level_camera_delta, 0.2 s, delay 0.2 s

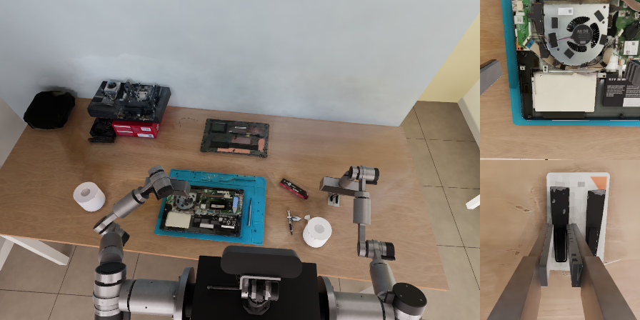R 446 1253 627, 3 98 17, 98 0 -20, 11. L -276 1138 566, 1 98 20, 99 1 -10, 92. Camera 1277, 0 83 55, 100 0 0

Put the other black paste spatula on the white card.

R500507500500500500489 L499506497499500500500
